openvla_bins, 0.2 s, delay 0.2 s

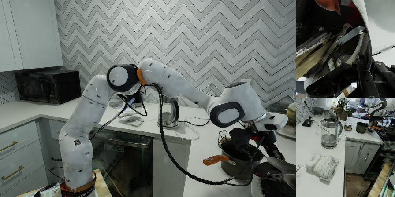R 484 250 592, 49 87 2, 28 -18 95, 4. Camera 549, 0 -96 -28

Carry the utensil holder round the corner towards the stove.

128 129 128 128 128 129 108
